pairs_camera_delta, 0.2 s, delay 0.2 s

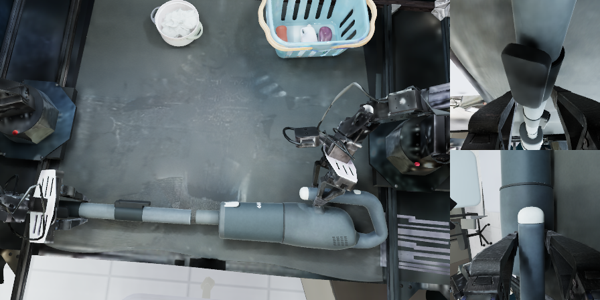R 200 104 809, -41 80 44, 7 -46 89, 30. L -325 139 850, 41 22 89, 5 -97 22, 35. Camera 906, 1 -25 -97

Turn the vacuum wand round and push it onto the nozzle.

R: position x=+0 y=+0 z=+0 grip=-30 | L: position x=+5 y=-1 z=-3 rotation rx=-0.3 ry=+0.0 rz=+0.1 grip=-35
